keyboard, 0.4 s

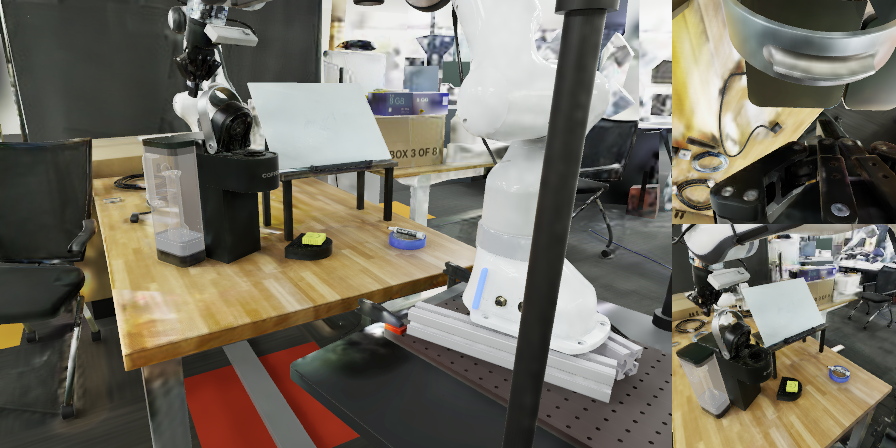R -351 42 1167, -30 94 16, -52 -2 -86, 0. Camera 457, 0 31 95, 100 0 0

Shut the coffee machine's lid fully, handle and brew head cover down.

-
